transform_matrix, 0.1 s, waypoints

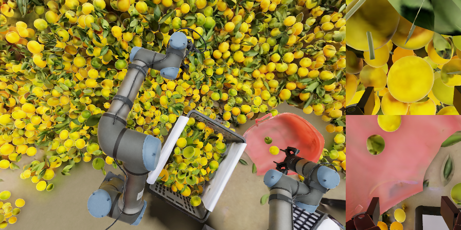R 621 -371 263, 9 17 -98, -100 -1 -10, 69. L 799 354 244, 0 0 -100, -18 -98 0, 82. Camera 443 172 1344, 9 6 -99, 49 -87 -1
right matrix: 0.028 -0.995 0.093 0.621 -0.985 -0.012 0.170 -0.371 -0.168 -0.096 -0.981 0.263; gripper: 0.069
left matrix: 0.983 -0.184 0.000 0.799 -0.184 -0.983 -0.003 0.354 0.000 0.003 -1.000 0.244; gripper: 0.082

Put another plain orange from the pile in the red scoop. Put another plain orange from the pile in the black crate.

right matrix: 0.025 -0.996 0.086 0.621 -0.985 -0.010 0.171 -0.371 -0.169 -0.089 -0.982 0.264
left matrix: 1.000 -0.024 0.000 0.799 -0.024 -1.000 -0.003 0.354 0.000 0.003 -1.000 0.206
